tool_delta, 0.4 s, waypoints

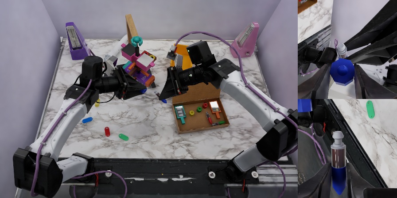R 60 681 409, -84 54 1, 47 73 50, 13. L -19 666 428, 86 35 37, 31 -94 17, 23. Camera 936, 1 87 50, 100 -1 0

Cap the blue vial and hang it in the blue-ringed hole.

R500492498505499500487 L491497508501502499488
